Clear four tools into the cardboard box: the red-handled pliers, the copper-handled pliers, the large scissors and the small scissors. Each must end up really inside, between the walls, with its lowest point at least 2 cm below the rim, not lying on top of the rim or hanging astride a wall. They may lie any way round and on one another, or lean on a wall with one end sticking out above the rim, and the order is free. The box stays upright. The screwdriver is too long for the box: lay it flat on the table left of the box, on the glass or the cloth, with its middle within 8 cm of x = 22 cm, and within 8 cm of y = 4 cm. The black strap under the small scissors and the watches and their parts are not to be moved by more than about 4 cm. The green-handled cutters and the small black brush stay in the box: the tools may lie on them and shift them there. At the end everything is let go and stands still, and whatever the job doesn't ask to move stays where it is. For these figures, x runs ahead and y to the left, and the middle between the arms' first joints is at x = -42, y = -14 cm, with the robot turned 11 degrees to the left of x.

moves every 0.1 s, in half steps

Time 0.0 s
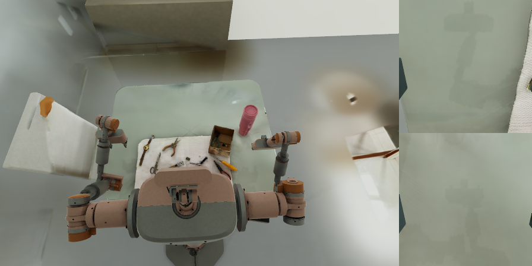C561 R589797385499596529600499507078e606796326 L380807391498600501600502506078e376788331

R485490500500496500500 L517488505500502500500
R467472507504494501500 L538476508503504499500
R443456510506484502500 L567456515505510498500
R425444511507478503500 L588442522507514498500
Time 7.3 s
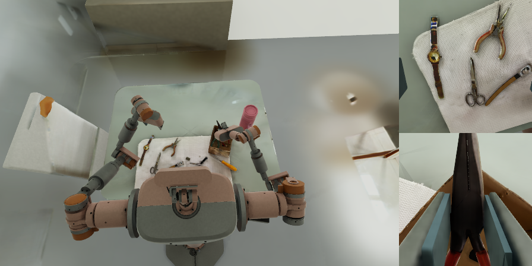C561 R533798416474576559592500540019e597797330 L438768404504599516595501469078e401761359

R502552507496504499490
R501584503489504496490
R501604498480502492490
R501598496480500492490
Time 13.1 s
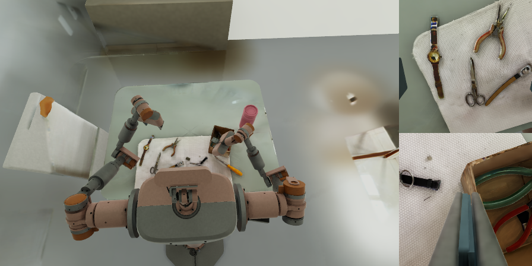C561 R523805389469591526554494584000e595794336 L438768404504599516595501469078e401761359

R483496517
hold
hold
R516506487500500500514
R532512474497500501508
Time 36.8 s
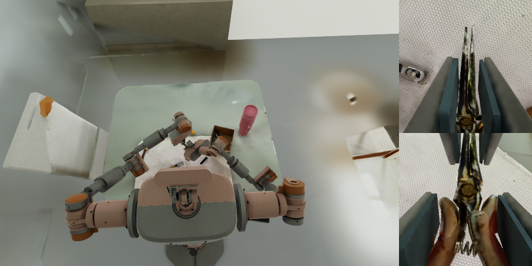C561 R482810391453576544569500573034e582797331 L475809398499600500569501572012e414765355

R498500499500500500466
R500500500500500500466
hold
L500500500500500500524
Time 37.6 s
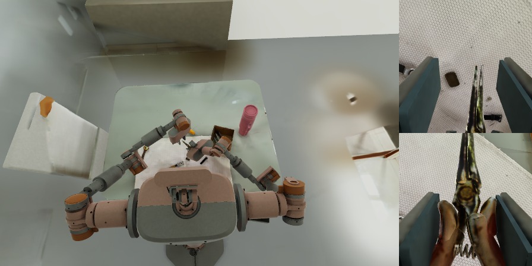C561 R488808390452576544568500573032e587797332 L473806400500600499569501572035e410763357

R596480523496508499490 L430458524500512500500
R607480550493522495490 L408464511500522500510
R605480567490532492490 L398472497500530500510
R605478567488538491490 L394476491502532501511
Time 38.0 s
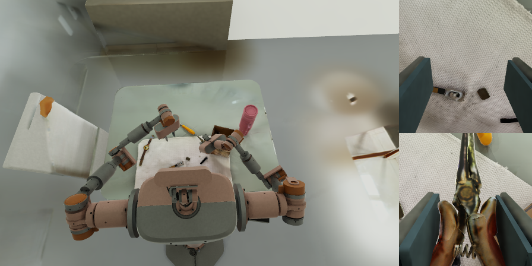C561 R509805399464581546579501561032e594795335 L455798402500600500581500558047e395760360

R608476566487540490490 L392476490502532501508
R600478556488532491490 L406480489500528500508
R596478552490528492490 L413482492500524500506
R570484536493520495490 L440486494500518500500
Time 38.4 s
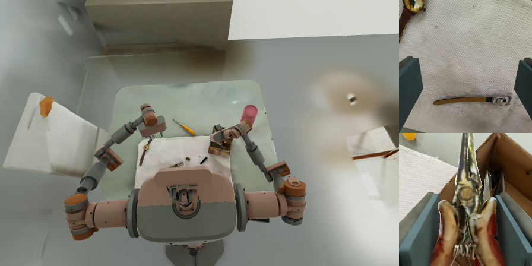C561 R529801410480587546591500541031e596790342 L436795400500600500591500540058e379760358

R543488521496510499490 L460492497500510500500
R522494511 L481496499
R507498505 L494498500
hold
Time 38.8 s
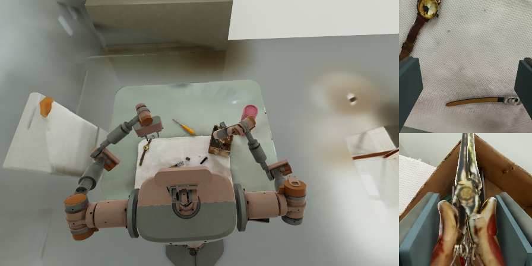C561 R533800412482587545592500538031e598789343 L433794399500600500593500537058e375760358

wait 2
R500522500
R500544500
R503574499500502500490
R503592499
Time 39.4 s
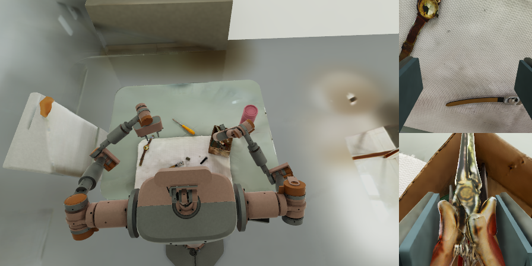C561 R533807413481587546593500538031e600792339 L433794399500600500593500537058e375760358

R503586497
R501570496
R501548498
R501532498
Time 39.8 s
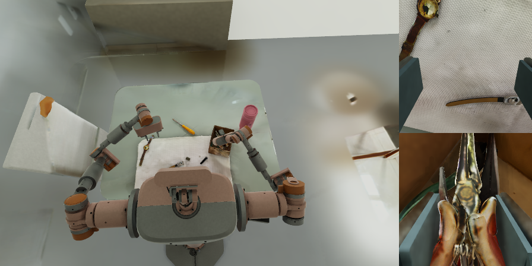C561 R533823413482587546593500537031e602795331 L433794399500600500593500537058e375760358

R500516500500502500522
R500506500500502500522
R500502500500500500514
hold
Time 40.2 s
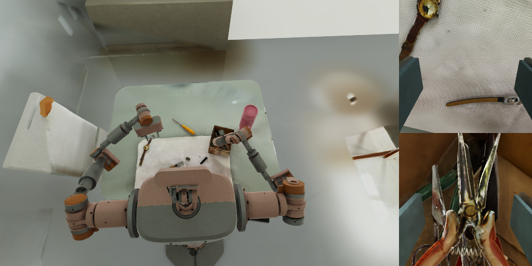C561 R534824413482587546593500537053e603796330 L433794399500600500593500537058e375760358

hold
hold
R500480500
R500460500
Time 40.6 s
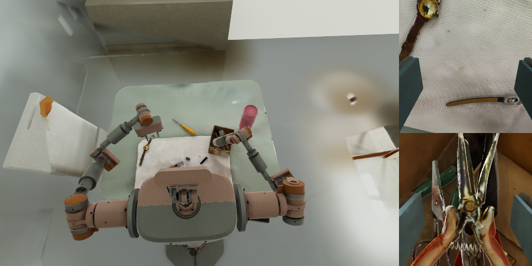C561 R534823412483587545593499537053e602795332 L433794399500600500593500537058e375760358

R500428500498502499500
R500404500494506498500
R496386499486512497510
R496382494481518495510
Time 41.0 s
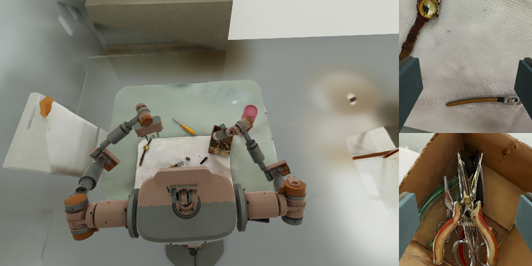C561 R534803411488591539595500530061e594788344 L433794399500600500593500537058e375760358

R494388493481518495508
R494400493483516495505
R497428497490510498500
R496450499494504498500
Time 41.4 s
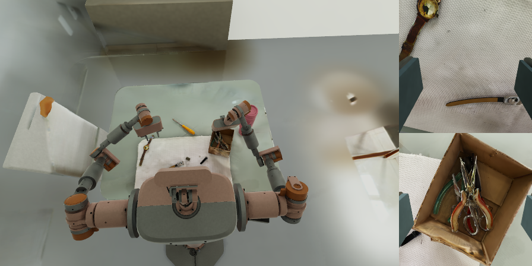C561 R534786410494595531598500521067e583777358 L433794399500600500593500537058e375760358

R498478499e479488509
R499494502e487500499
hold
hold
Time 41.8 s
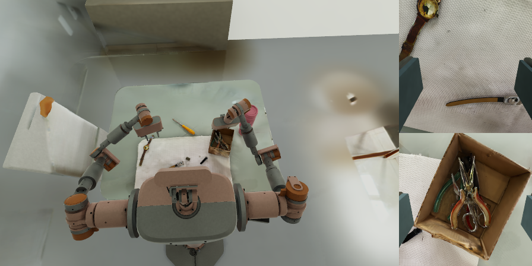C561 R534784410495595530598499520067e581775359 L433794399500600500593500537058e375760358

hold
hold
hold
hold
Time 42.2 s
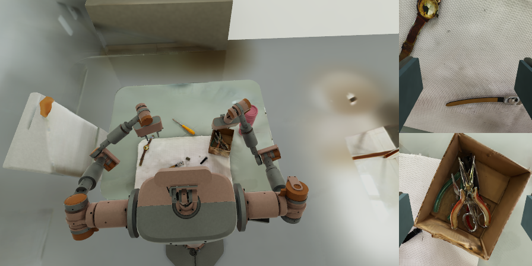C561 R534784410495595530598499520067e581775359 L433794399500600500593500537058e375760358

hold
hold
hold
hold
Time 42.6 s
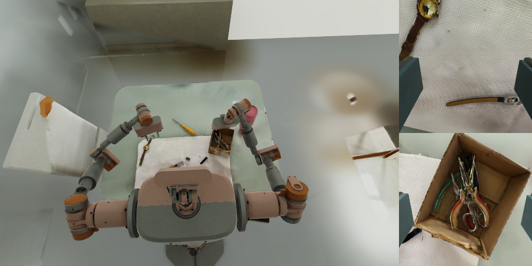C561 R534784410495595530598499520067e581775359 L433794399500600500593500537058e375760358

hold
hold
hold
hold
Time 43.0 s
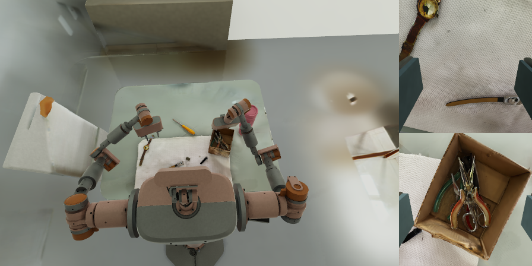C561 R534784410495595530598499520067e581775359 L433794399500600500593500537058e375760358

done
